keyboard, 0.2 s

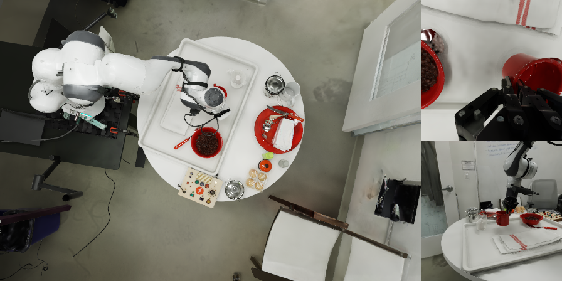R 22 1241 330, 4 98 19, 19 -19 96, 6. Camera 1351, 0 99 11, 100 0 0

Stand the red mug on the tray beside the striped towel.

> a22 w19 x6
